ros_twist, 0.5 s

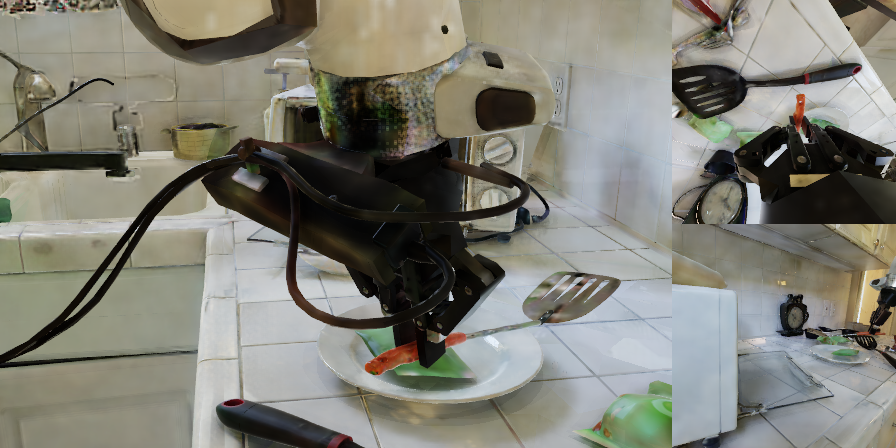R 443 -245 101, 25 16 -95, -28 95 9, 17. Camera 172 -631 330, 45 85 -29, 88 -47 0

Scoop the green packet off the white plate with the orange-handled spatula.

twist: {linear: {x: -0.098, y: 0.055, z: 0.041}, angular: {x: 0.02, y: 0.19, z: -0.13}}
gripper: {position: 0.000}
